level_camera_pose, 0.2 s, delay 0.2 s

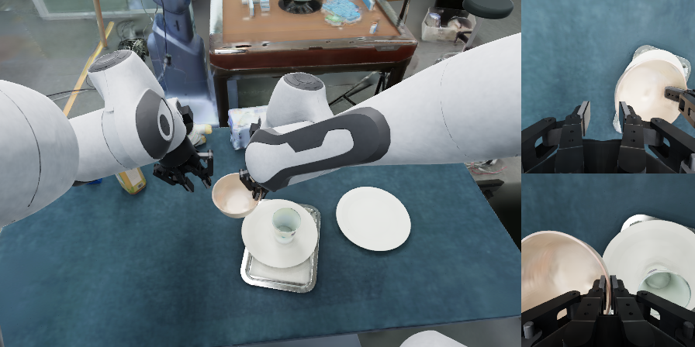R -7 644 444, -24 97 -3, 96 24 11, 4. L -146 584 432, 24 97 3, 97 -24 11, 32. Camera 813, 0 79 62, 100 1 0
R498661361476597497596524511004 L463646358524597503597476511032

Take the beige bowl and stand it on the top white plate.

R521661363476597497596524511000 L444642370517599502598483511058
